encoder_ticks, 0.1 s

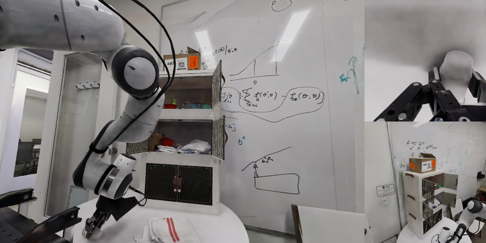R joints -35 78 29 -112 -56 168 -70, 444 149 17, -8 40 -91, -98 -19 0, 39. Camera 4 -448 415, 90 43 10, 43 -90 3
1647,2937,2380,769,1415,3959,1256,39

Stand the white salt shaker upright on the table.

1656,2924,2374,760,1413,3964,1270,0
